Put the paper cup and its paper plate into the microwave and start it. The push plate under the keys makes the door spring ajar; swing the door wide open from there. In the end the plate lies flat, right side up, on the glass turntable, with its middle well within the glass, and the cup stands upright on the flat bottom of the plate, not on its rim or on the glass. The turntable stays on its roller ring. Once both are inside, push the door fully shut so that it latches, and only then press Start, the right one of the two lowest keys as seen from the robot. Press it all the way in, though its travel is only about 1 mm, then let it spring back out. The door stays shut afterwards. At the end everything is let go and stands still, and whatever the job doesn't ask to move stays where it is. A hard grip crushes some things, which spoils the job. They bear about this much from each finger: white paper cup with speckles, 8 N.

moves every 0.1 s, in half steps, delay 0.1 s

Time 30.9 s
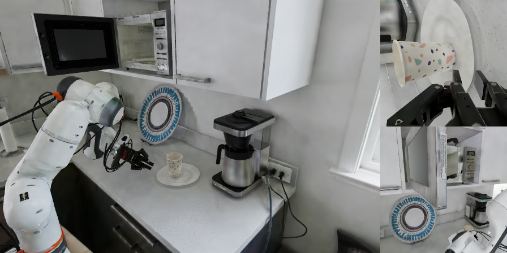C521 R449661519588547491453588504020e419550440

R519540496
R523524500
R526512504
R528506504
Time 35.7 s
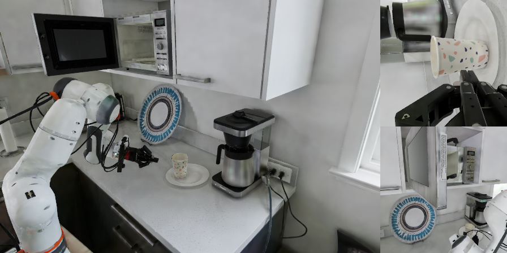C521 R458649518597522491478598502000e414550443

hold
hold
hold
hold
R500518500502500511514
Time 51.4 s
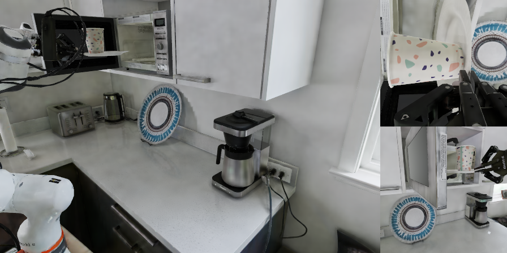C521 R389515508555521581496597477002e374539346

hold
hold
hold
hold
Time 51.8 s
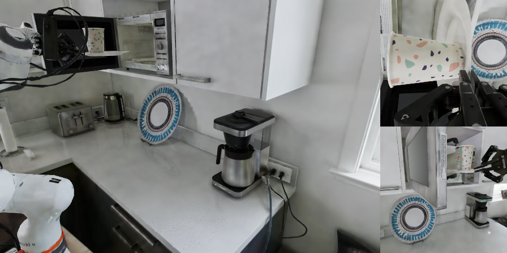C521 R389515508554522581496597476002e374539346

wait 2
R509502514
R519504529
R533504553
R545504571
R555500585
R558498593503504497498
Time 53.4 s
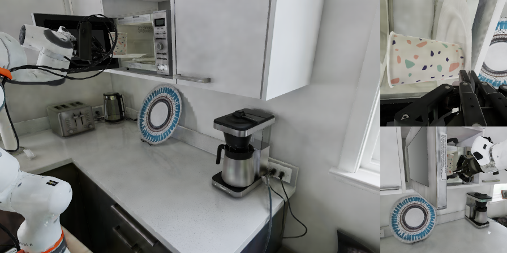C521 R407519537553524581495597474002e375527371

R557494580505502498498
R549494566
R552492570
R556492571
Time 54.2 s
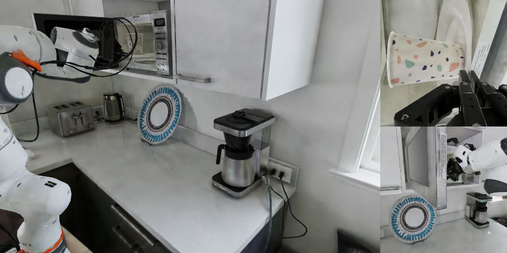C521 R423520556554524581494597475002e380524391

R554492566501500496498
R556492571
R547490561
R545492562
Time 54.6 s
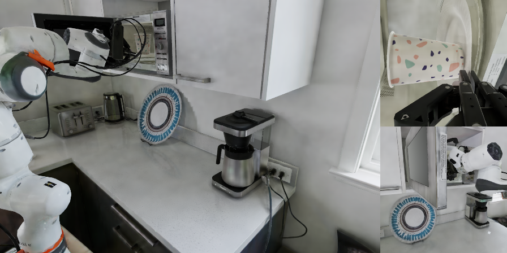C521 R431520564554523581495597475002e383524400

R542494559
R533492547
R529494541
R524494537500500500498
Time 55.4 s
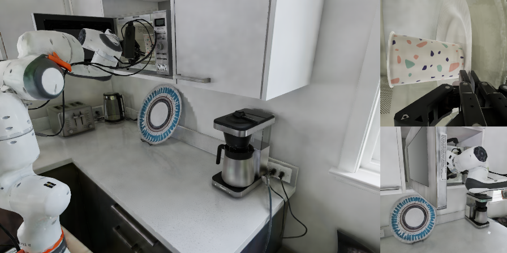C521 R440521575554524581494597474002e388526413

R506510507494500504498
R503514503493500506498
R502512501492500505498
R503514499489502506498
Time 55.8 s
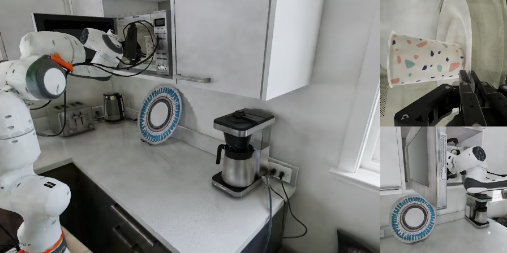C521 R440523576552527581493596472002e388526414

R501518498486502509498
R501520498486504508498
R498524499489504506498
R497528501490506505498
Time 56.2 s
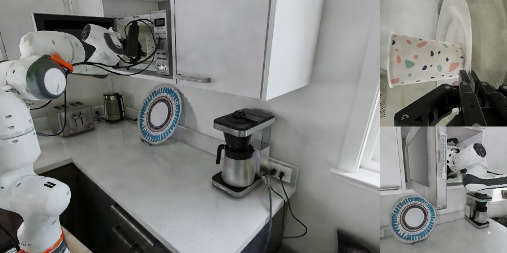C521 R441521576551531581491595470002e388527414

R497528501490506503498
R497528501490506503498
R498528499490506503498
R498526499492504503498
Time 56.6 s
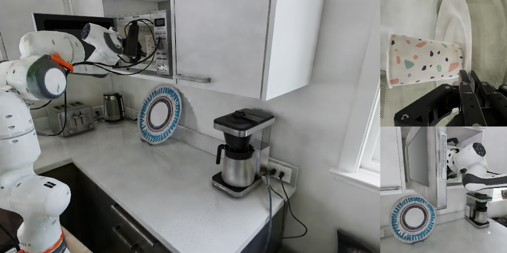C521 R441522576551532580490594469003e388527414

R500520500495502502497
R500514500
R502510501
R501506498
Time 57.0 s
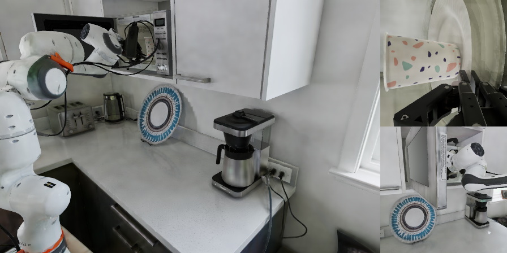C521 R441524576552534578489593466004e388527415

hold
hold
hold
hold
R499498497500500500514
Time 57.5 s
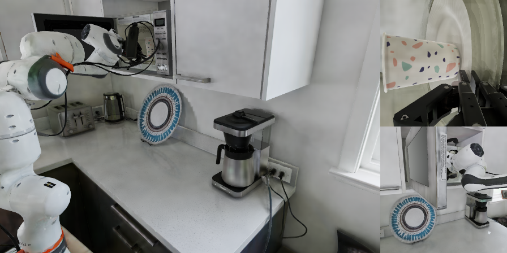C521 R441525576552535578489593466004e388527415

R499498497500500500513
R499498497500500500512
R499494497
hold
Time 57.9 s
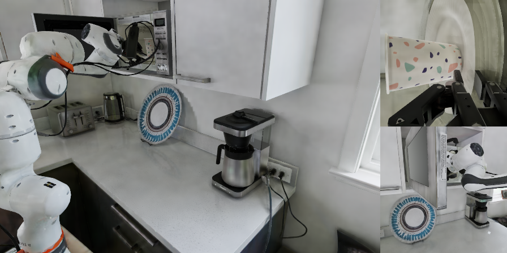C521 R441525576552535578488593466017e388527415

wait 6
R493498491
R488498482
R482498474
R480498469
R476494463
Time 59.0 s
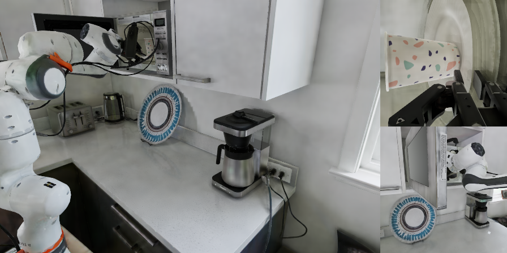C521 R440525575552536578488593465016e387526413

R475488460
R473482453
R471476448
R465470435
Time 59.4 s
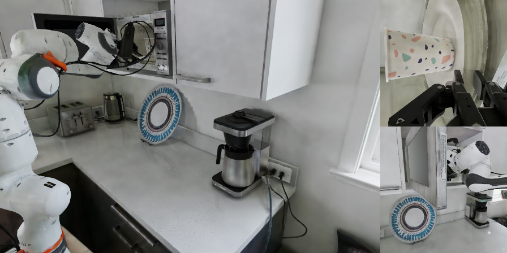C521 R436525571551536578489593464017e385525408

R459464424
R450464412
R447464404504504500500
R455470416504504500500
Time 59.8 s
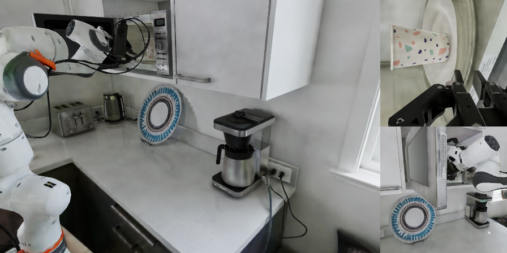C521 R429523562550536578489593464017e382524399

R456474414506504500500
R456476414506504500500
R455478416506502500500
R450476412507502498500
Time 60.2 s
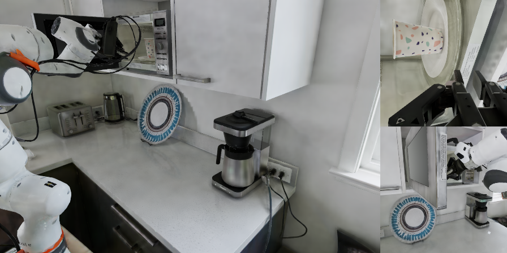C521 R422521552550536579490593464017e379524388

R447476409507502498500
R449476410507502498500
R463476428507504498500
R471476435506504500500
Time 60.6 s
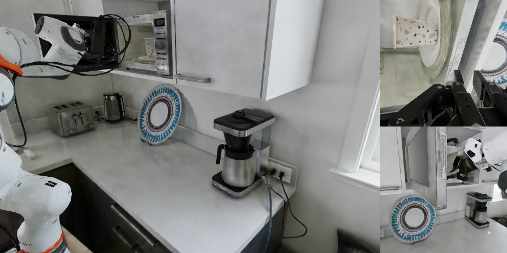C521 R413520541549535580491593464017e376525377

R478476446506504500500
R479476453508504501500
R481476460508502501500
R485474466508502501500
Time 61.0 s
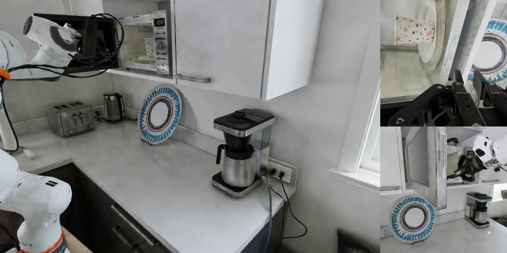C521 R409520534549535580492593465017e374527369

R491474473507504503500
R494474476506504502500
R493472478506504502500
R491472479507502503500
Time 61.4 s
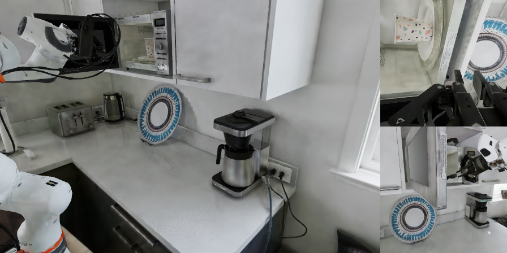C521 R407521530549534580492593465017e373529366

R489472479507502503500
R491472479507502503500
R496472483507504503500
R499472487507504503500
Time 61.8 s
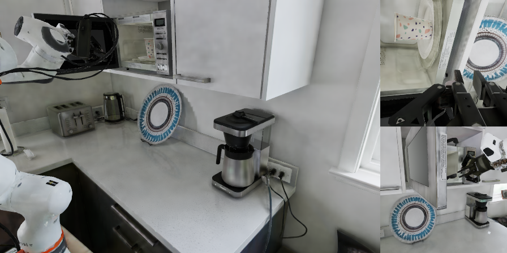C521 R405520528549534580493593465017e373529364

R501472492507504503500
R502472494507504503500
R502472494507504503500
R502472494507504503500
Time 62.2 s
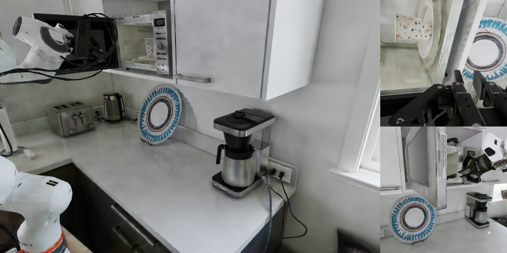C521 R405520528549534580492593465017e373530363

R504474495506504502500
R503478497
R502484501
R502490505
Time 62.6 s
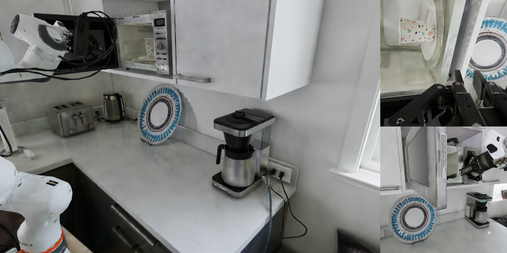C521 R405518526550533580490594468017e373530362

R502496505
R502500507
R502502507
R502502507
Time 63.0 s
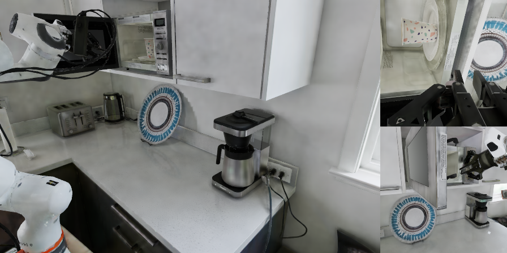C521 R405517526550532580491594468017e373530362

R502502505
R502500505
R501500503
hold
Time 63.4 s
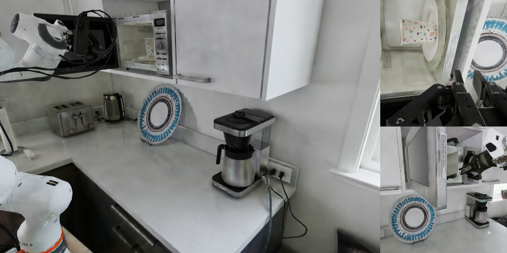C521 R405517527550533580490594468017e373530363

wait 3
R485502490
R469502480
R447506465499498502500
R430508447499500504500
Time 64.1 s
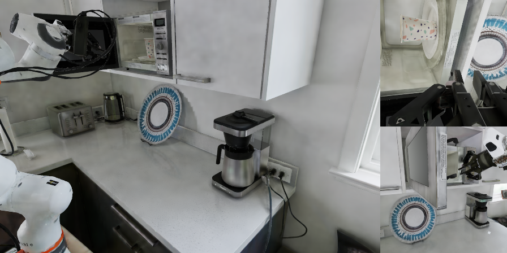C521 R403517527549533581491594468017e374530362

R435512445
R432518437500500506493
R429524434499500508493
R422528429496500509495
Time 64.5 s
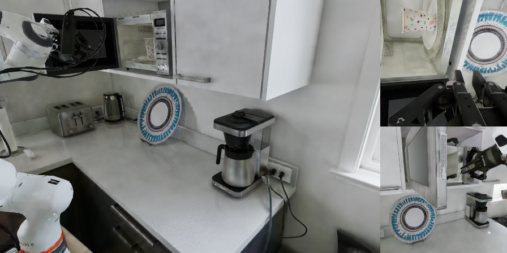C521 R393516522548532581490594468012e374532358

R439526442497502507500
R437526441497502507500
R435528441497502507500
R426530437496500509500
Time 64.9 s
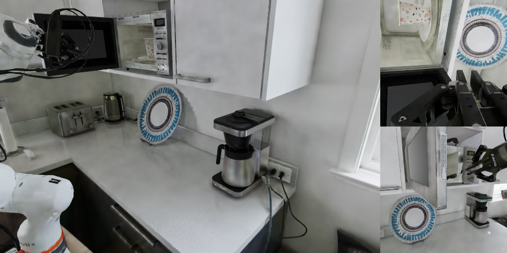C521 R383517515547534581488594468010e373535352

R441526447497500507500
R437526446497500507492
R432528448497498507492
R420530446497498507494
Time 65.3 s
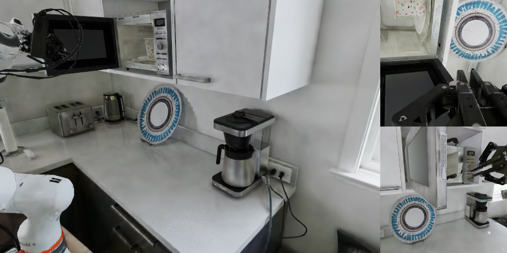C521 R373518509546535582486594467005e373537348

R437528457497498507500
R434528466498494506500
R427528474497490507500
R414530480495486507490
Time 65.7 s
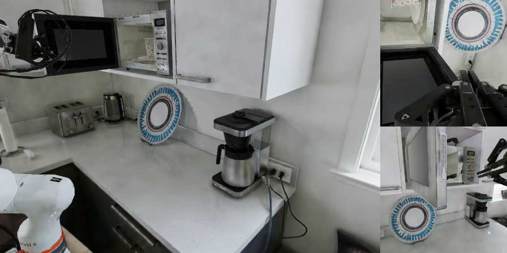C521 R362519504542536583486593467002e374539346

R432526482496488505498
R431524497496484505498
R425522512496480505500
R411522526496474505500e497488518
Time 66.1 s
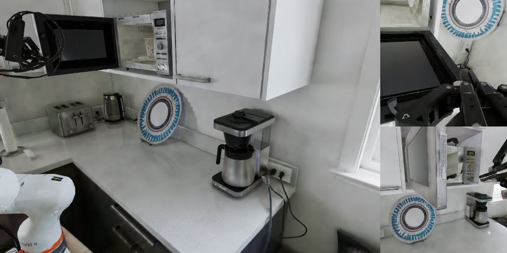C521 R351520502536537586487593466000e375539345

R423518526497476503500
R423514539497474503500
R418510546497468501500
R412508552497464501500
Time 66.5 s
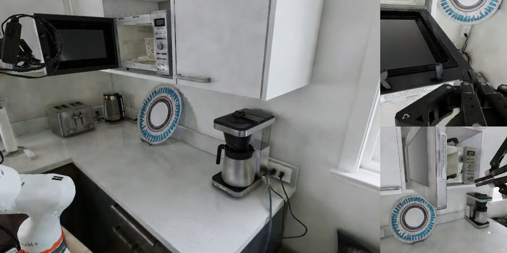C521 R341522505526537589490593464000e376537348

R411510558496464500500
R415508564496464500500
R436506572496470500500
R455504579497478501500
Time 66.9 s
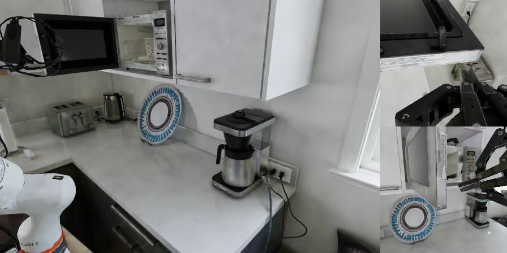C521 R329523513512538592496593463000e377533355

R476502585497484501500
R490498586499490502500
R512496573500494500500
R529494558
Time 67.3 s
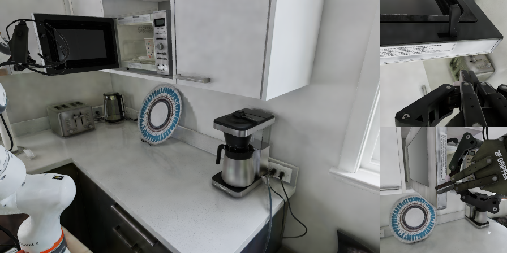C521 R326524523506539592497592461000e377529364

R544492530503498499500
R551490507503500499500
R557492490
R560496478503502499500
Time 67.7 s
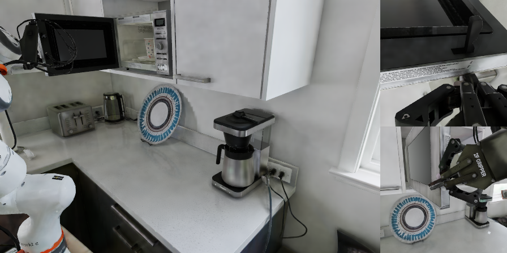C521 R332524529507540591497592460000e377528367

R566500468503504499500
R575504460503508499500
R589506457500512500500
R601506455500516500500
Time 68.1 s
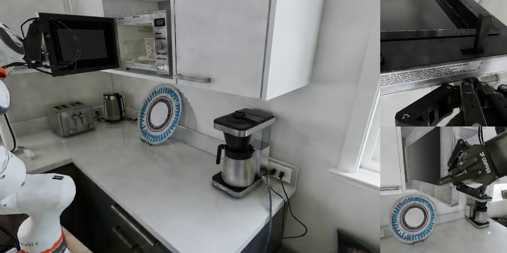C521 R339523526509539592496592461000e379529363

R609508456498518499500
R616508459498520499500
R623508464499522497500
R628508468499522497500
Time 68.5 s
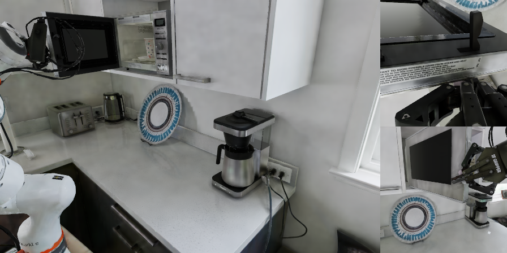C521 R350522520516539591492592462000e380532356

R604508480499518497500
R606508485499518497500
R609510489499518497500
R586512488497514497500
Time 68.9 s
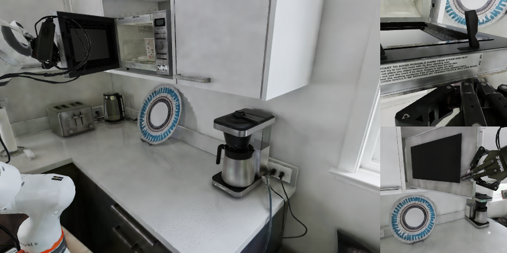C521 R364522517524539589488592463000e380535352

R584510481500514496500
R589510474500514494500
R577510474500514494500
R585510475500514494500
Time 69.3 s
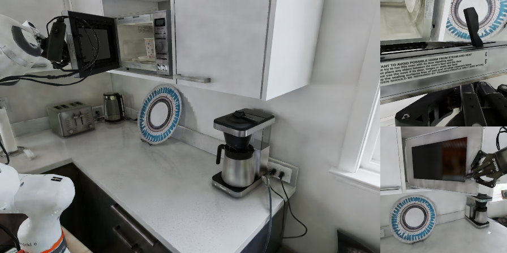C521 R376522517530539587485592464000e379535351

R590508477502516494500
R584508481502514494500
R591508486504516495500
R594508489505516493500
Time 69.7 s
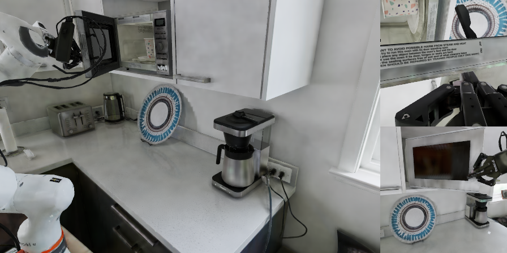C521 R388522515537538585484592465000e377536350

R585508492507512494500
R586506499508512495500
R588506504508514495500
R579506507508512497500
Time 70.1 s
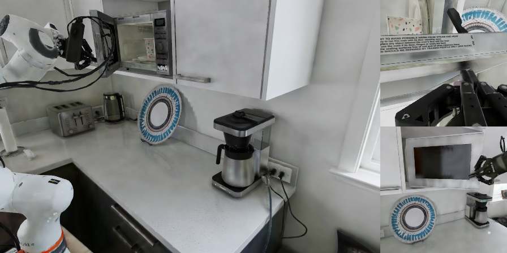C521 R402523515544536582483593468000e375536350

R580506516510512495500
R584506522510512495500
R577506523510512495500
R582506527510512495500
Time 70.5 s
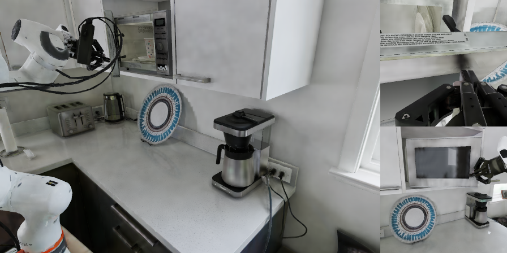C521 R414523516551532580483595472000e372535353

R584502532510512495500
R573498533508510495500
R577496538508510495500
R580494544511512494500e470474578
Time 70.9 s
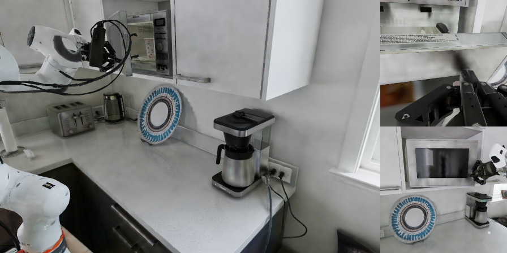C521 R426524520556529577484596476000e368532360

R570494542510510495500e471478575
R573494543511510494500
R574492546509510493500
R578490543509512493500
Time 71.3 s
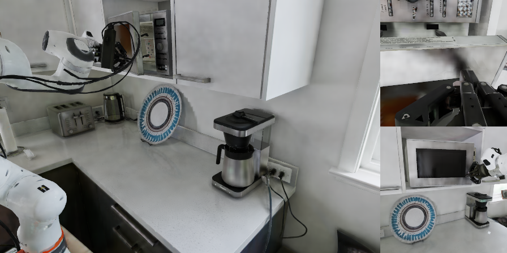C521 R437524524562524575485597481000e366529369

R578490543511510494500
R555492534508506495500
R546492531508504497500
R538492530508502497500
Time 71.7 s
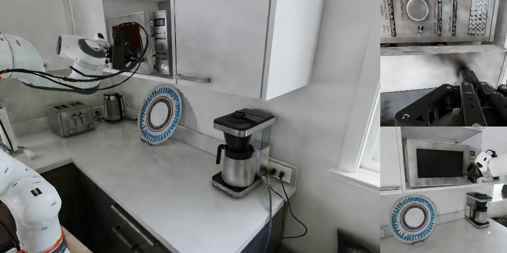C521 R448524529567520571487598485000e365526379

R532492529506500496500
R528494532
R520496527
R516496525
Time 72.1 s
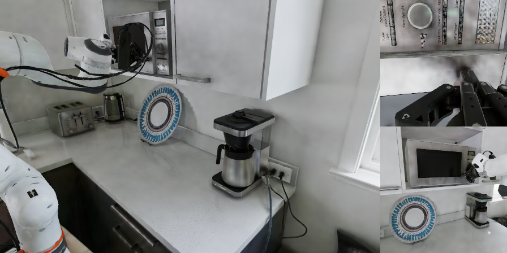C521 R453523531569518570488598487000e366525384

R517496528
R515496527
R520494531
R521494534
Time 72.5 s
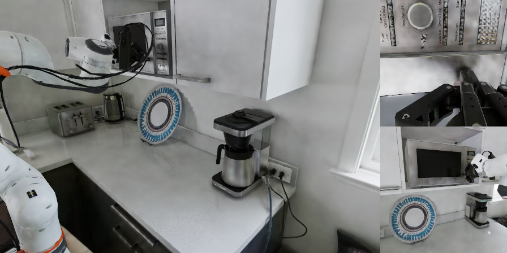C521 R453523532569518570489598487000e367525385

R524494537
R526496538
R521496534
R515496527
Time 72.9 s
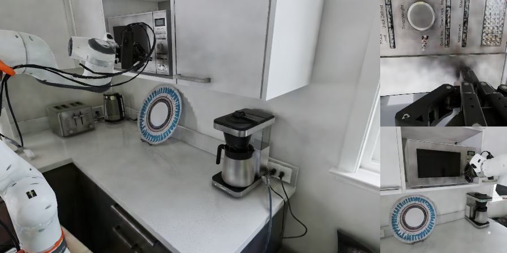C521 R455523534569518570489598487000e368525387

R511496526
R511496526
R511496526
R511496526
R511496526
R511496526
R498496510
R486496497
R476496474
R468498449504496500500
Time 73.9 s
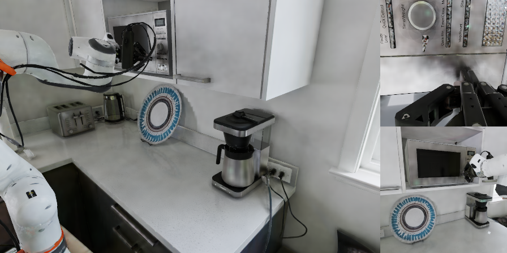C521 R455523534569517570489598487000e368525387

R491500428508498497500
R519504413511498494500
R528508421511498494500
R543514422511500494500
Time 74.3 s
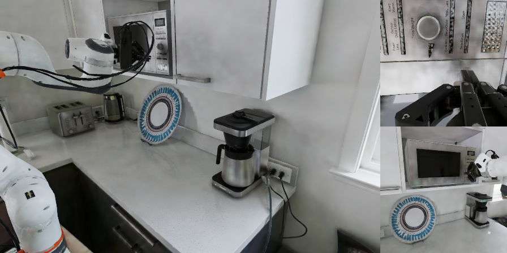C521 R456521527569513571492599490000e364526385

R546514426512500492500
R533514442509500493500
R531510452507500492500e387552649
R526506461508500490500e409550636
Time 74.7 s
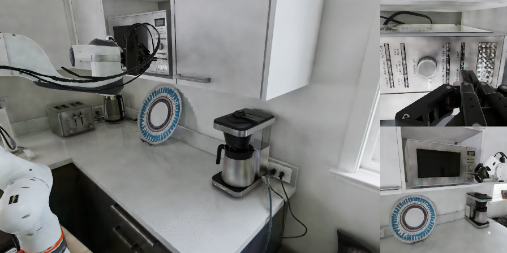C521 R464522518569508572494600495000e355528392

R528510477508502490500e436540610
R535518481504504491500
R528518494501504492500
R521508506500502494500
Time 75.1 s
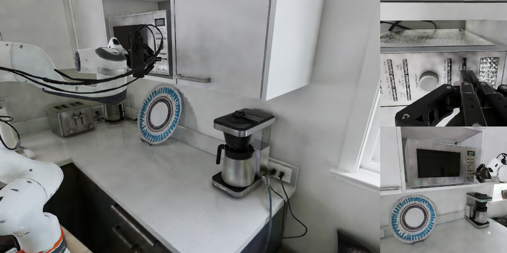C521 R469522516568504573496600499000e349531405

R515504506e502502518
R512502509e506500511
R513504509
R512510509
